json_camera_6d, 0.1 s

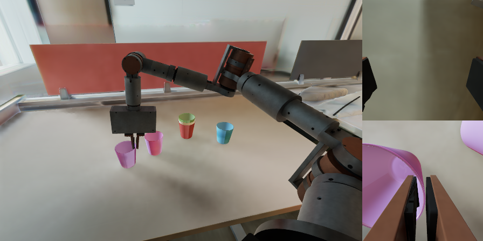R -168 87 634, -9 88 47, 98 -1 21, 6. L -625 862 398, -31 66 68, 80 -21 57, 72. Base. Head -36 29. Camera 476, 0 -87 -49
{"right": {"position": [-0.168, 0.087, 0.634], "rotation": [-0.190, -0.477, 0.858, 0.978, -0.012, 0.210], "gripper": 0.006}, "left": {"position": [-0.625, 0.862, 0.398], "rotation": [-0.515, -0.720, 0.465, 0.799, -0.206, 0.565], "gripper": 0.072}, "base": [0.000, 0.000, 0.000], "head": [-0.628, 0.500]}

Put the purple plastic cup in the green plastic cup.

{"right": {"position": [-0.168, 0.081, 0.632], "rotation": [-0.186, -0.477, 0.859, 0.979, -0.010, 0.206], "gripper": 0.000}, "left": {"position": [-0.625, 0.862, 0.398], "rotation": [-0.515, -0.720, 0.466, 0.799, -0.205, 0.566], "gripper": 0.071}, "base": [0.000, 0.000, 0.000], "head": [-0.626, 0.498]}
